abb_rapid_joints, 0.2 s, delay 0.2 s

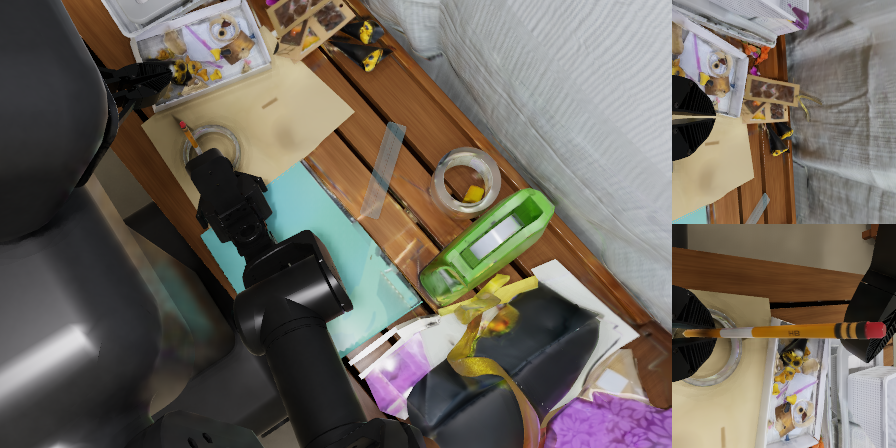R joints -23 -27 89 -91 -15 14 10, 159 129 83, 0 78 -62, 100 -1 -1, 6. L joints 60 27 -13 -112 14 -18 23, 170 245 169, 86 0 -51, 0 -100 0, 2. Camera 156 -214 1119, 11 16 -98, 83 -55 0
T_ROB_R: MoveAbsJ [-23.3,-27.1,89.2,-91.2,-14.6,14.0,10.0], vmax, fine, tool0;
T_ROB_R: g_MoveTo 6.4;
T_ROB_L: MoveAbsJ [60.2,27.4,-13.2,-111.8,13.8,-18.4,23.0], vmax, fine, tool0;
T_ROB_L: g_MoveTo 1.5;

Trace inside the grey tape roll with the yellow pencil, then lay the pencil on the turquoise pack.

T_ROB_R: MoveAbsJ [-26.3,-32.8,87.1,-105.3,-16.0,34.3,10.9], vmax, fine, tool0;
T_ROB_R: g_MoveTo 0.0;
T_ROB_L: MoveAbsJ [59.9,30.4,-12.7,-115.0,16.5,-10.8,21.6], vmax, fine, tool0;
T_ROB_L: g_MoveTo 15.0;
